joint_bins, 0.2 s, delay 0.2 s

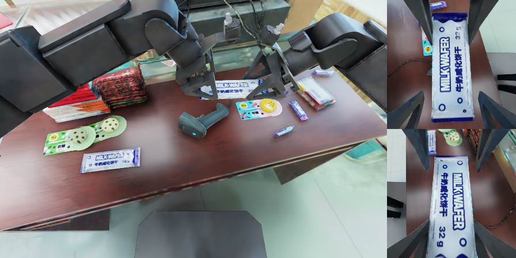R joints -48 41 48 -94 -75 52 65, 513 -106 177, -2 71 -71, 100 3 1, 55. L joints 64 -27 -68 98 75 -25 -69, 512 -15 190, -2 -57 -82, -100 0 2, 72. Torso joints 100. Base. Camera 218 28 483, 51 0 -86, 0 -100 0

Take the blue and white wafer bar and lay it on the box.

144 146 112 133 140 121 113 132 124 98 130 135 129 110 137 197 128 128 128 128
